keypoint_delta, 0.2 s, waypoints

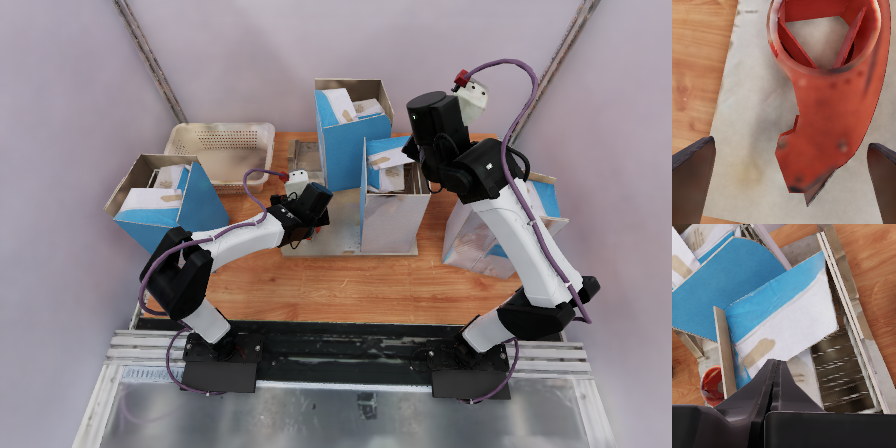R 156 524 506, 11 41 90, 90 35 -27, 0. L -111 837 522, -13 63 77, 98 -2 19, 87. Camera 952, -2 86 51, 100 2 0

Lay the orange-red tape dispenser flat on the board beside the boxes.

R500500500 L489491474489503498499499495
